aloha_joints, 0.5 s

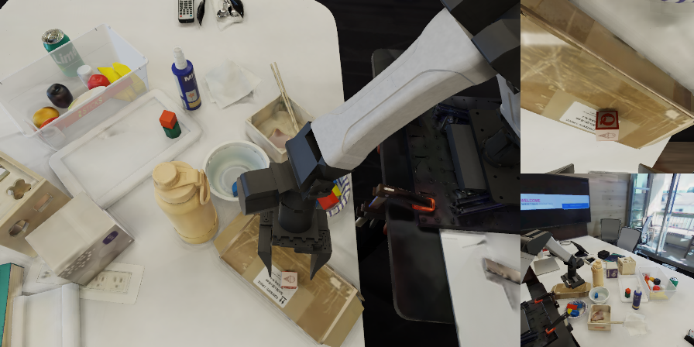R joints 18 130 77 -30 -20 109, 374 227 122, 0 36 -93, -100 0 0, 69. Camera 424 341 723, 3 -45 -89, -100 -7 0
[0.319, 2.275, 1.351, -0.528, -0.357, 1.909, 0.93]

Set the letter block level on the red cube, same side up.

[0.320, 2.377, 1.350, -0.411, -0.360, 1.910, 0.92]
